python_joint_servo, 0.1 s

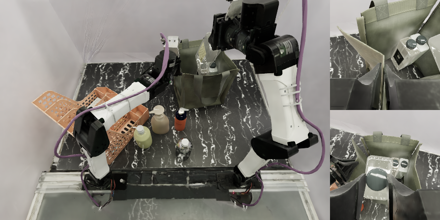R joints 24 97 139 -61 7 3, 384 -154 468, 91 26 -32, 28 -96 1, 33. L joints -42 106 96 -5 -21 -16, 450 -35 289, 92 -33 -22, -30 -94 16, 3. Camera -125 10 846, 51 2 -86, 0 -100 -2
right.servo_j([0.411, 1.696, 2.429, -1.061, 0.127, 0.045])
right.gripper.move(0.033)
left.servo_j([-0.730, 1.848, 1.678, -0.082, -0.372, -0.272])
left.gripper.move(0.003)

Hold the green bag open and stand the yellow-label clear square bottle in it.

right.servo_j([0.386, 1.816, 2.437, -1.005, 0.104, 0.051])
right.gripper.move(0.000)
left.gripper.move(0.000)
